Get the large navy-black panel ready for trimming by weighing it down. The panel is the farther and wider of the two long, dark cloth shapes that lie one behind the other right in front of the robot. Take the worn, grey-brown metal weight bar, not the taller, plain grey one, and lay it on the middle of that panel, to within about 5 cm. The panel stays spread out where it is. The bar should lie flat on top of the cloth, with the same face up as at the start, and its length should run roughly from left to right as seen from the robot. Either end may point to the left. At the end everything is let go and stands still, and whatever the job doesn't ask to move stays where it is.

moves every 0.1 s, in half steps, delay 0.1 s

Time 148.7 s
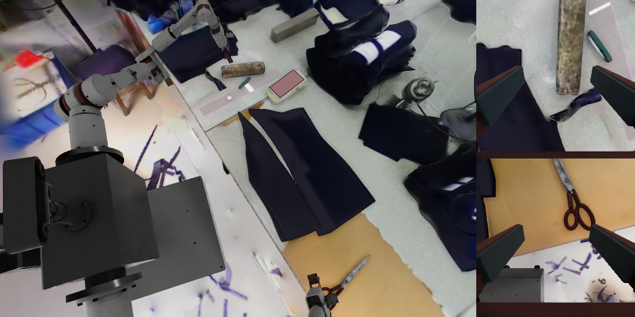C571 R580744212536592511528501404078e508742181 L499748465529595505516501401078e409721437 E500517

B519494491
B519494491
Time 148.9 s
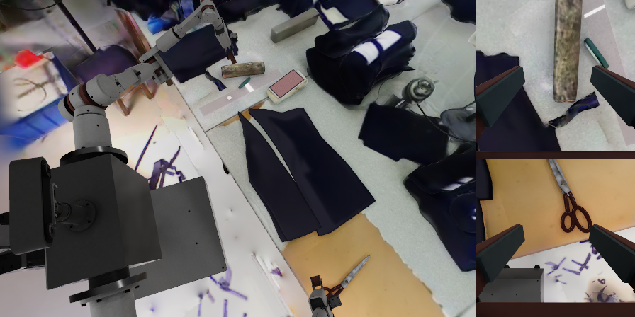C571 R582744210536592511527501404078e510742179 L505748464529595505515501401078e414721437 E500517

B519494492
B519494492
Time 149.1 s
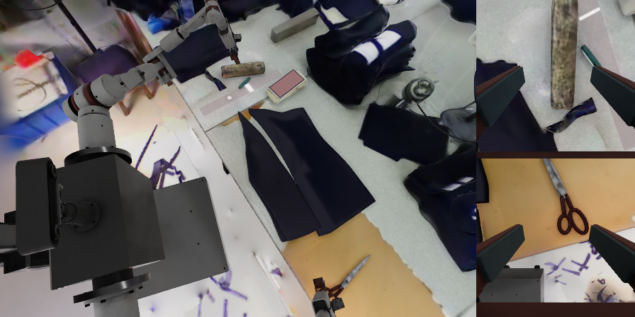C571 R584744209536592511526501404078e511742179 L508748463529595505515501401078e417721437 E500517

B519494492
B514495494
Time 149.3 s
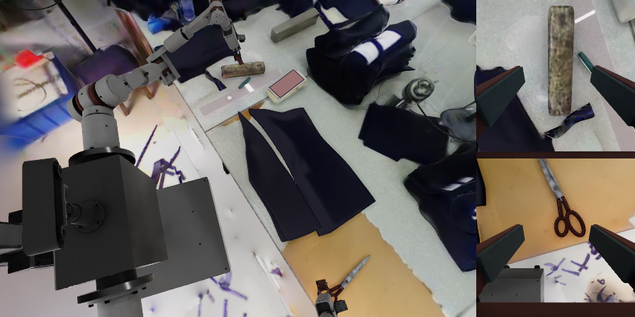C571 R586744207537592510526501403078e513742178 L512748463529595505514501401078e421721437 E500517

B509497496
hold
